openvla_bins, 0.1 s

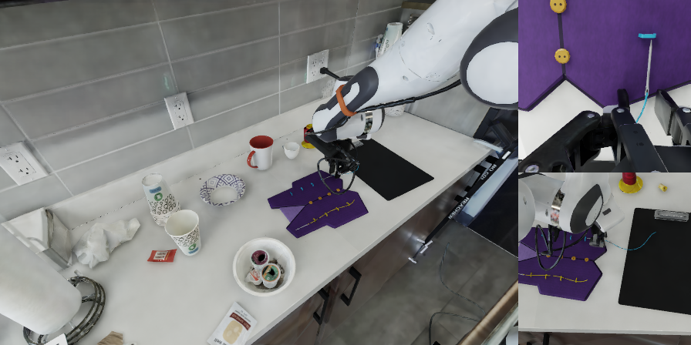R 274 2 907, 7 76 64, -44 -55 71, 28. Camera 631, -6 -76 -65

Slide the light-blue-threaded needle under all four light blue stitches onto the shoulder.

128 128 128 128 128 128 82
